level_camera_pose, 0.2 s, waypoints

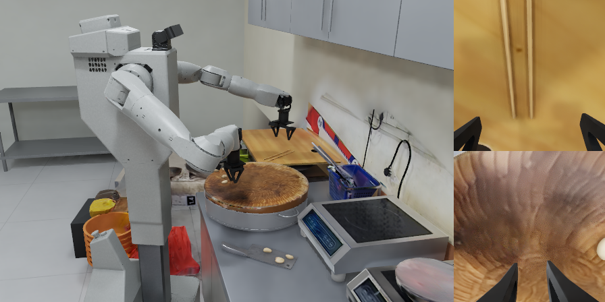R 31 757 1699, 1 100 0, -51 1 86, 27. L 320 734 2254, -1 100 -3, -68 2 73, 89. Camera 935, 0 34 94, 100 0 0
R508689675501600500449501586027 L580683814499600497432502573089

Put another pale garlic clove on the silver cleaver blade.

R504689683501600501445500584028 L580683814499600497432502573090
